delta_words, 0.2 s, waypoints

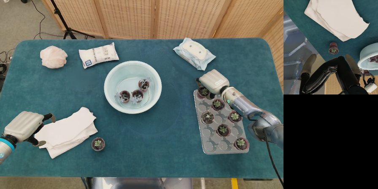R 264 781 327, -23 97 -12, -49 0 87, 51, tips -20 91 123, -36 133 143, -29 81 87, -42 78 75, -55 82 61. L -361 682 131, 50 85 -15, 28 0 96, 70, tips 33 79 128, 49 139 137, 46 76 89, 53 76 66, 69 76 56. Camera 859, -2 93 37, 100 2 0

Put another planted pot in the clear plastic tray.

R down 19 tipaway 0 close 12t500500500i500500500 L right 0 tipaway 0 open 4t500501500i500499500
